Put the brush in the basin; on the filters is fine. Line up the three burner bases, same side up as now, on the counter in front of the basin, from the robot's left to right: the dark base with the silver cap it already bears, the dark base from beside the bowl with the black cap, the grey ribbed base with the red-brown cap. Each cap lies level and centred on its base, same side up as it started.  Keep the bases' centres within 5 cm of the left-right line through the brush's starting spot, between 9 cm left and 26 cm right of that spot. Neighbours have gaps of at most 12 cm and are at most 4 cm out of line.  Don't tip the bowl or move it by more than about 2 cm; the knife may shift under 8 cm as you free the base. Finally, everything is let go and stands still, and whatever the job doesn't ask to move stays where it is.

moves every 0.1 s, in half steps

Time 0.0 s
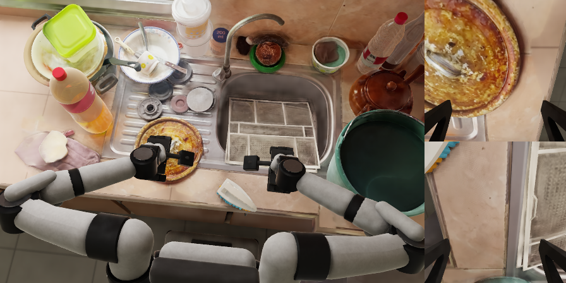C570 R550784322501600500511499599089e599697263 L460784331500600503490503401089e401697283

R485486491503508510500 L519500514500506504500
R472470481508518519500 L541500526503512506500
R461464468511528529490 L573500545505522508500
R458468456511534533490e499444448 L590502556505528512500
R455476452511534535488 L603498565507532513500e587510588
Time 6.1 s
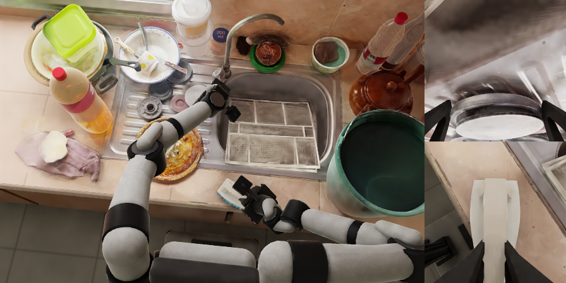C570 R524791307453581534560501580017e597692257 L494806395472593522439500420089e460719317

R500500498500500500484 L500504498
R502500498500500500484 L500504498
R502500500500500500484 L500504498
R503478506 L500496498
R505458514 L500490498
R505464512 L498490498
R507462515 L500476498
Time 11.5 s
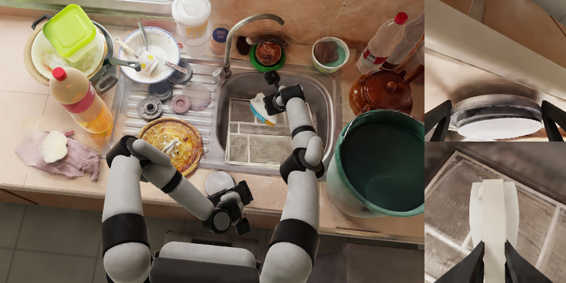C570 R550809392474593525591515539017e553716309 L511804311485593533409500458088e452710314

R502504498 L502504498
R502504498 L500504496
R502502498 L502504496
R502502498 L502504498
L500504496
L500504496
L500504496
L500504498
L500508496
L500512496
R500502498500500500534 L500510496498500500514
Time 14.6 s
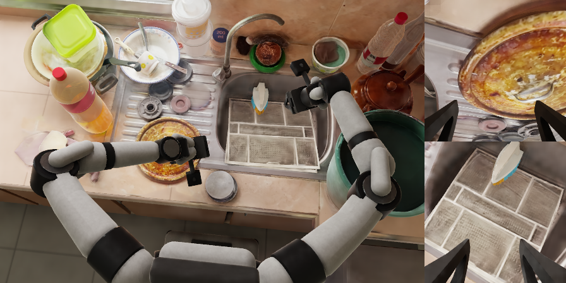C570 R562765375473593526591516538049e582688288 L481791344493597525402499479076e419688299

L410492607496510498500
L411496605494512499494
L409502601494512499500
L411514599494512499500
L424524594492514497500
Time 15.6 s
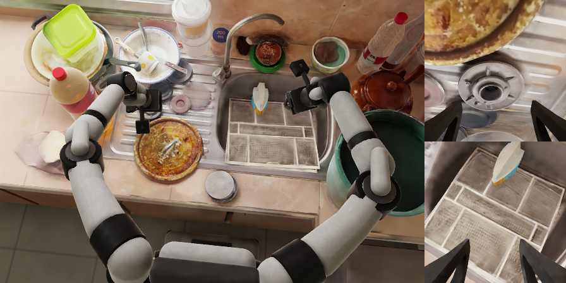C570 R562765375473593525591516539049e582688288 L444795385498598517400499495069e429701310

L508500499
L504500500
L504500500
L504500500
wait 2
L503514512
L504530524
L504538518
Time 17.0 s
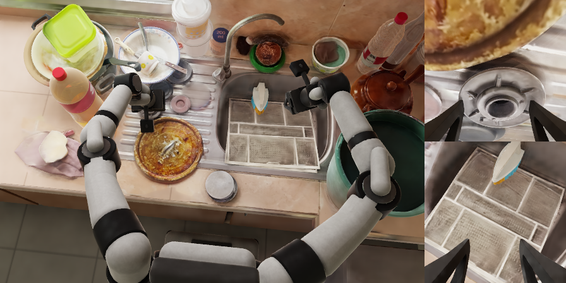C570 R562765375473593525591516539049e581688288 L447803389500598517400501495063e435708314

L494504501500500502485
L494504499500500502485
L492504499500500504485
L494504499500500504485
L496504498500500502485
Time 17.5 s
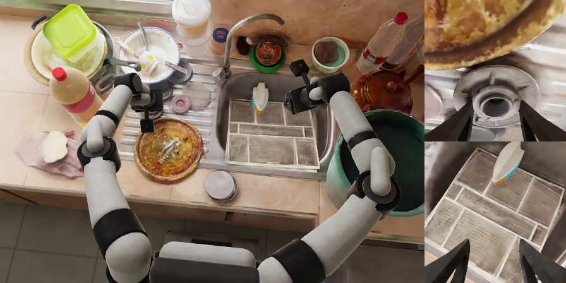C570 R562765375473593525591516539049e581688288 L447803389500598518400501495045e435708314

L496504498498500502486
L498504498498500502492
L494502499500500502492
L496486498500500500492
L500470498
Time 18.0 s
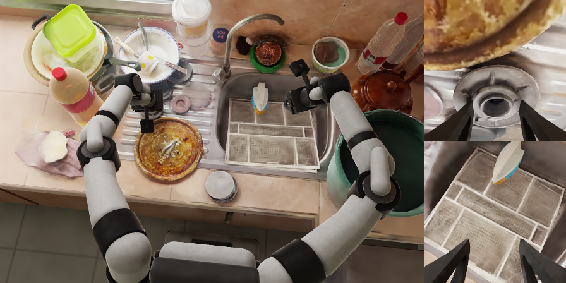C570 R562765375473593525591516539049e581688288 L447803388500598517400500496045e435708313

L498448500
L499428508
L499442514
L499468512
L500488504
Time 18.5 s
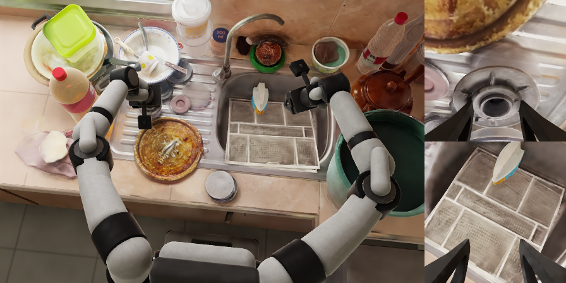C570 R562765375473593525591516539049e581688288 L446795389499598518400500496045e432703312

L502490504
L502490504
L502492504
L500494504
L500494504
L500494504
L502494504
L500496502
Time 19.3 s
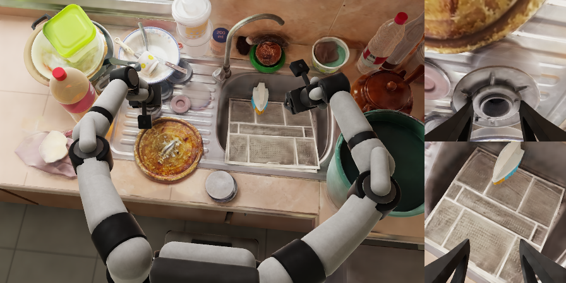C570 R562765375473593525591516539049e581688288 L446794388499598517400500496045e432702312

hold
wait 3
L522496482500498500490
L543490462500496500490
L564486436500494502490
L573484421500492502490
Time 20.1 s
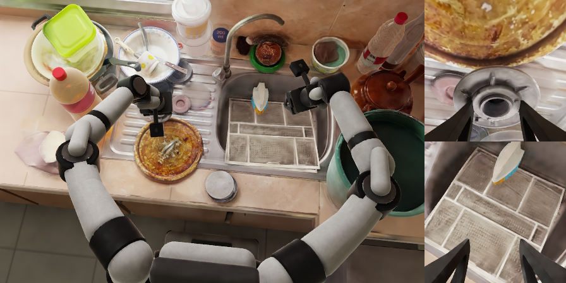C570 R562765375473593525591516539049e581688288 L456793381500598517400501493045e427698308

L582488410500492502490
L584490412502492502490
L588496407500492502490
L590498409500492502490
L592502409498492502490
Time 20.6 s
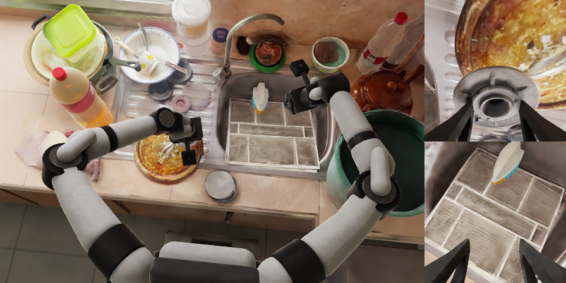C570 R562765375473593525591516539049e581688288 L481790356498598518401501484045e424691304

L596502409498494502490
L604504414500494500490
L612504413498496500490
L615506419498496500490
L619510418496494500490
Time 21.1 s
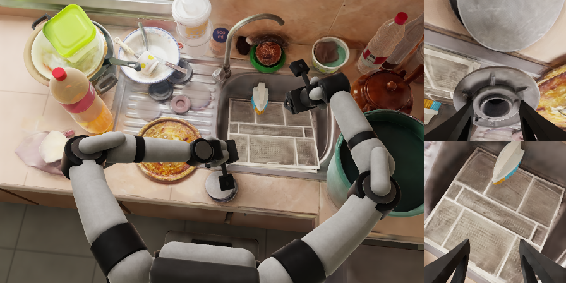C570 R562765375473593525591516539049e581688288 L508790338496598519403501476045e434694309

L623514420496496500490
L625512424496496500490
L630508429496496500490
L631506439498494500490
L635506439498494498490
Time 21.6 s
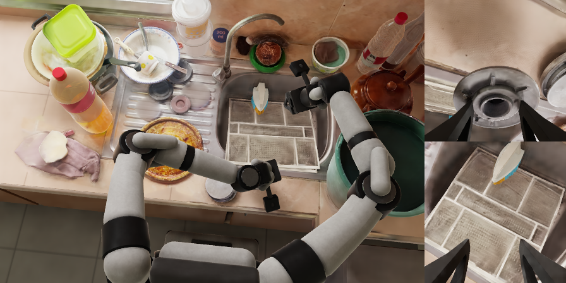C570 R562765375473593525591516539049e581688288 L535791324494598518404500471045e456704316

L635506437498494498490
L617516443
L600526448498498498490
L563540464
L536546477
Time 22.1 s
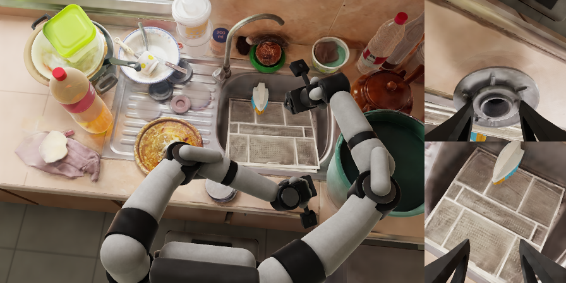C570 R562765375473593525591516539049e581688288 L562797312494598516406500467045e481715312

L517536488
L508528495
L508514495
L508506495
L506502497
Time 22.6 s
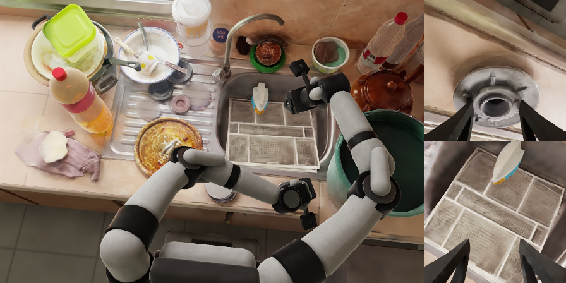C570 R562765375473593525591516539049e581688288 L562801312493599516406499466045e483718311

L504502498
L504502500
L504502500
L504504498
L502502498
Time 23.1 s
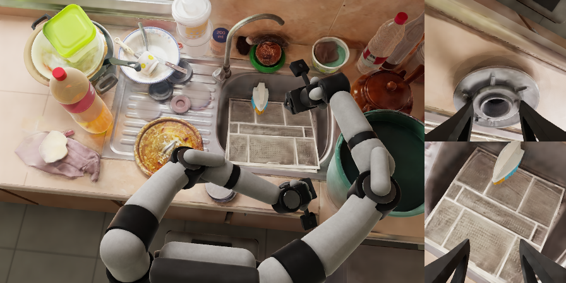C570 R562765375473593525591516539049e581688288 L563802312494599516406500466045e483718311

hold
hold
hold
L500500500500500500514
L500500500500500500511
L500500500500500500508
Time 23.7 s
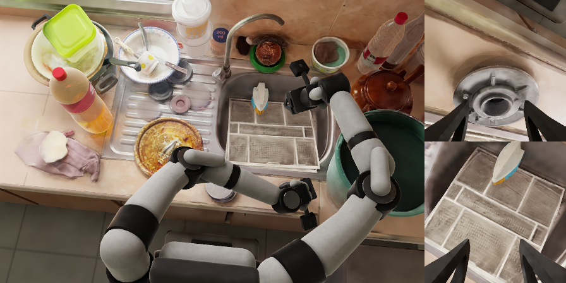C570 R562765375473593525591516539049e581688288 L563802312494598516406500466054e483718311

hold
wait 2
L498476500
L496452502500498500500
L469440531498490500505
L433446561496482500505
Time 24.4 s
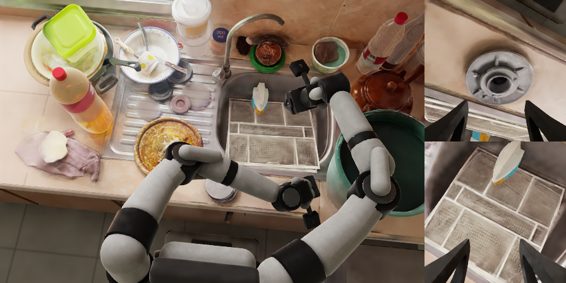C570 R562765375473593525591516539049e581688288 L562792313497599515406503466057e479714313

L400474588496480502508
L391494597496480502506
L390502595494482503507
L396498594496482498505
L398496592496482498507
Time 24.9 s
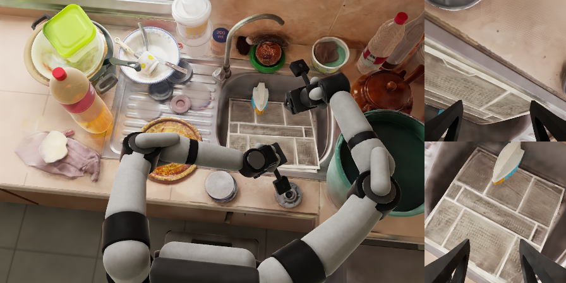C570 R562765375473593525591516539049e581688288 L537790336495599511412501452068e456709316

L396500590496482498505
L396498592496482498507
L396498592496482498505
L394500594496480498507
L394500590496480498506
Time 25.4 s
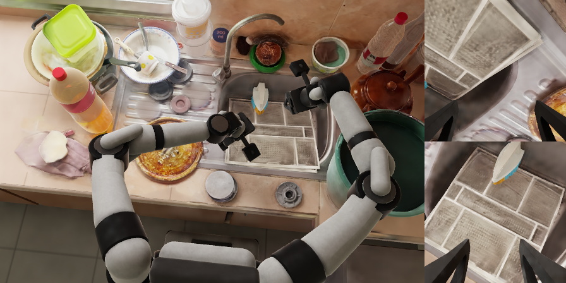C570 R562765375473593525591516539049e581688288 L513790358496600508419501441078e440706314

L396502586494482497508
L398504586494482497505
L398506586494480497507
L399508584494482497505
L401522580494482499505
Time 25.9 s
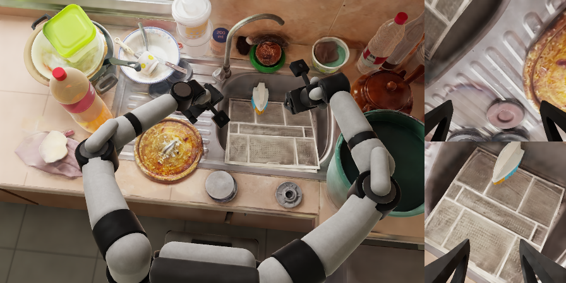C570 R562765375473593525591516539049e581688288 L491790379499600504427502432087e434707313

L403536575494482499500
L427548557494486499500
L453548539494490499500
L481530516496496498500
L500510502
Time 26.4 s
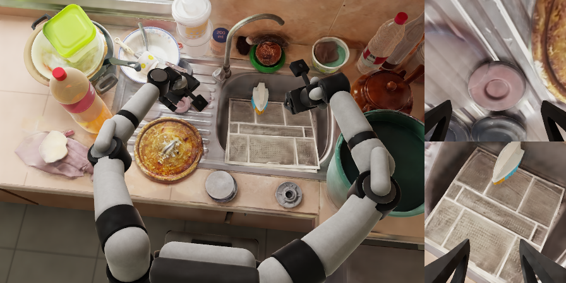C570 R562765375473593525591516539049e581688288 L473798393499600500436500423089e439714316

L506500499
hold
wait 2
L496516500500508500500
L490532499500518500500
L487544495498512500500
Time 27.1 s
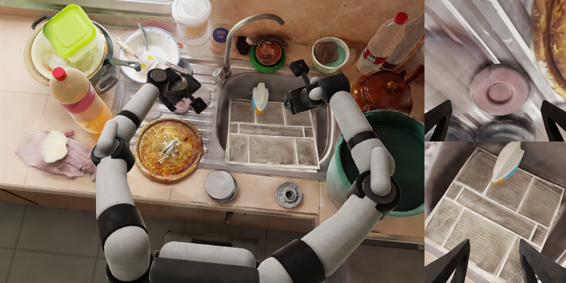C570 R562765375473593525591516539049e581688288 L473800393500600501430501429089e441715316

L491544493
L500528496
L502516500
L498510502
L498512500
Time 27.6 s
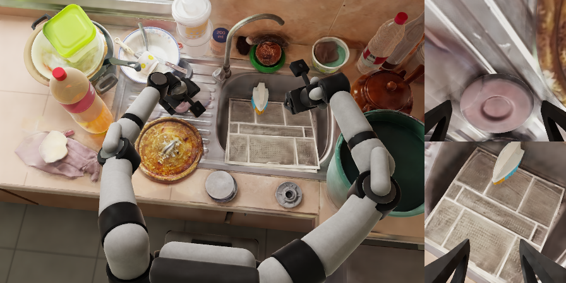C570 R562765375473593525591516539049e581688288 L472807393500600500429500429089e444719317

L498510498
L498506496
L498506496500500500494
L496506498500500500494
L498506498500500500488
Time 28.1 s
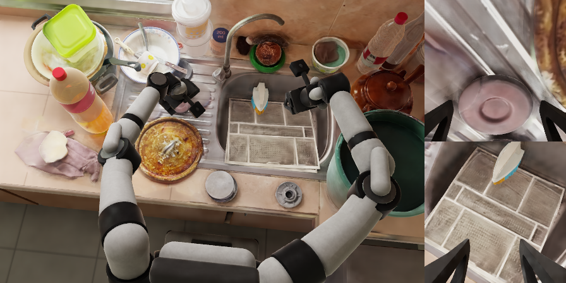C570 R562765375473593525591516539049e581688288 L472807393499600500429499430084e444719317

L500504500500500500488
L500504502502498498488
L504504504502498498488
L504504504504498498488
L500500500500500500488
